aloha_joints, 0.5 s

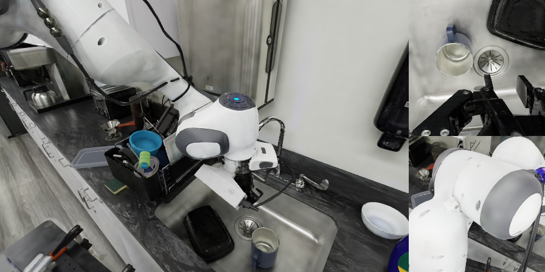R joints -3 23 -33 -124 34 148 -45, 488 -339 122, 17 -1 -99, 30 95 4, 36. Camera 77 -478 605, 73 46 -51, 51 -86 -4
[-0.049, 0.404, -0.570, -2.173, 0.593, 2.588, -0.778, 0.40]

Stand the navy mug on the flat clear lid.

[-0.191, 0.788, -0.441, -1.900, 0.772, 2.701, -0.678, 0.41]
